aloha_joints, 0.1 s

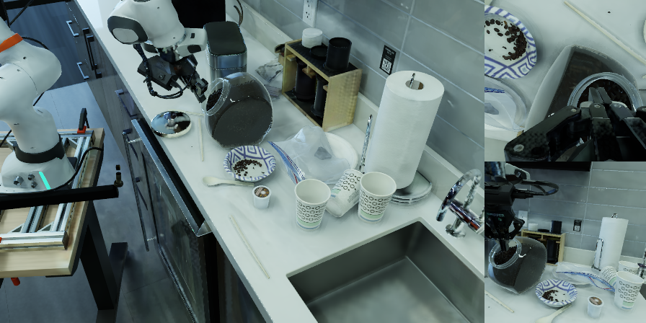R joints -27 -28 31 -152 37 143 -62, 464 44 188, 32 15 -94, -60 80 -8, 3. Camera 506 -1091 921, 5 76 -65, 100 -6 0
[-0.471, -0.485, 0.543, -2.660, 0.643, 2.502, -1.081, 0.04]

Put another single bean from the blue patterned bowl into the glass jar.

[-0.441, -0.564, 0.671, -2.746, 0.706, 2.647, -0.902, 0.00]
